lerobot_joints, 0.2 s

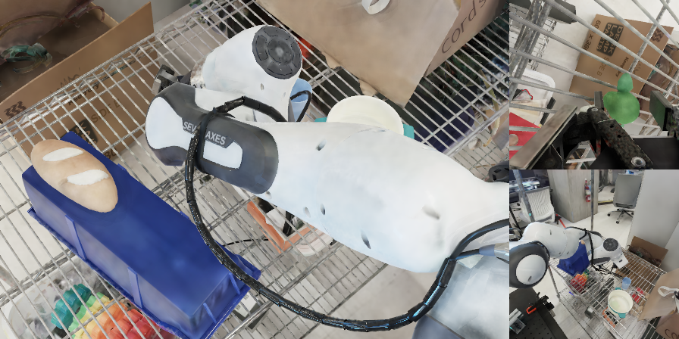R joints 19 79 -20 -55 62 161 24, 873 96 29, 55 17 -82, 67 49 56, 50. Camera 337 332 855, 38 -28 -88, -60 -80 0
{"j1.pos": 19.1, "j2.pos": 79.4, "j3.pos": -20.2, "j4.pos": -55.0, "j5.pos": 61.7, "j6.pos": 160.6, "j7.pos": 23.5, "grip.pos": 57}

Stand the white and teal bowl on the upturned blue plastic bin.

{"j1.pos": 19.3, "j2.pos": 78.9, "j3.pos": -20.2, "j4.pos": -55.8, "j5.pos": 61.8, "j6.pos": 160.7, "j7.pos": 23.4, "grip.pos": 57}
